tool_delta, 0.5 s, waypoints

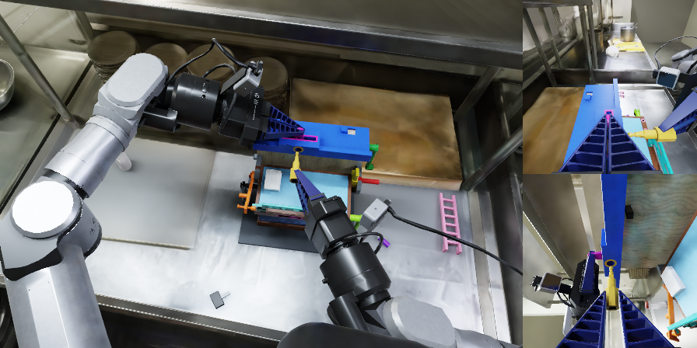R 68 569 332, -33 0 95, 0 100 1, 18. L 70 533 410, 97 21 -12, -13 2 -99, 4. Camera 851, 0 86 51, 100 0 0

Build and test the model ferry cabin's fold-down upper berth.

R500500500500500500482 L492500503500500500496
